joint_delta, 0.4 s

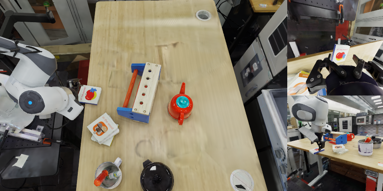R joints 9 -26 -22 -168 36 142 -40, 337 22 47, 13 49 -86, 0 87 49, 89. Camera 588 -392 848, 3 45 -89, 100 -6 1

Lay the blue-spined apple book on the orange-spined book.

R496520468494554475527499
